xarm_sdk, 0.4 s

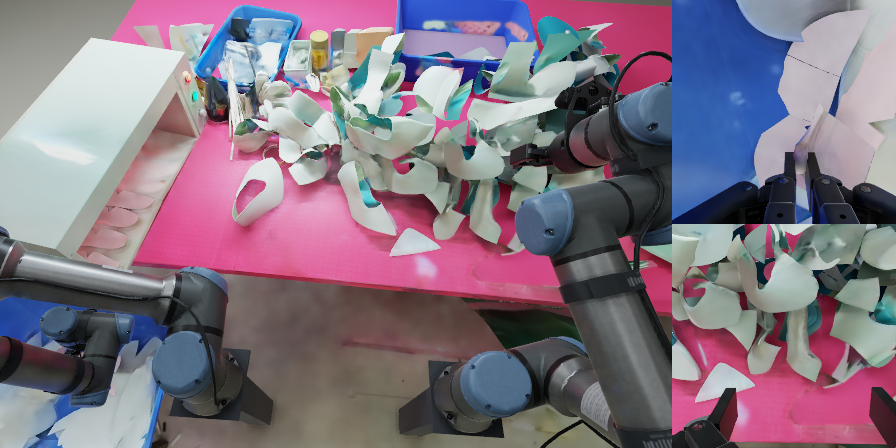R 376 -373 415, 47 -1 -88, -3 -100 0, 88. L 114 772 -192, 5 33 -94, -99 15 0, 9. Camera -140 3 1012, 51 2 -86, 6 -100 1
right.set_servo_cartesian([375.8, -372.7, 415.2, -179.9, -28.1, -1.6])
right.set_gripper_position(849)
left.set_servo_cartesian([114.2, 771.9, -191.8, -179.9, 19.6, -98.7])
left.set_gripper_position(85)

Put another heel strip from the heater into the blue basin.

right.set_gripper_position(850)
left.set_servo_cartesian([117.4, 742.2, -253.8, -179.9, 19.5, -98.7])
left.set_gripper_position(0)
